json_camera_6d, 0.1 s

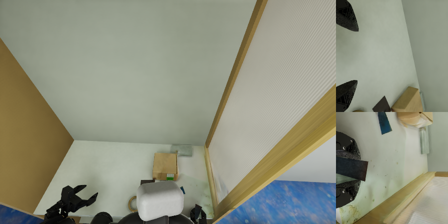R 205 666 1032, 17 -22 96, 98 18 -13, 42. L -479 489 970, 34 -10 94, 90 33 -29, 92. Camera 1205, 3 -70 -71
{"right": {"position": [0.205, 0.666, 1.032], "rotation": [0.140, -0.960, -0.241, 0.975, 0.176, -0.135], "gripper": 0.042}, "left": {"position": [-0.479, 0.489, 0.970], "rotation": [0.284, -0.938, -0.198, 0.897, 0.333, -0.290], "gripper": 0.092}}

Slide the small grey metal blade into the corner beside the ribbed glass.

{"right": {"position": [0.217, 0.649, 1.034], "rotation": [0.165, -0.956, -0.243, 0.963, 0.209, -0.170], "gripper": 0.019}, "left": {"position": [-0.479, 0.489, 0.970], "rotation": [0.284, -0.938, -0.198, 0.897, 0.333, -0.290], "gripper": 0.092}}
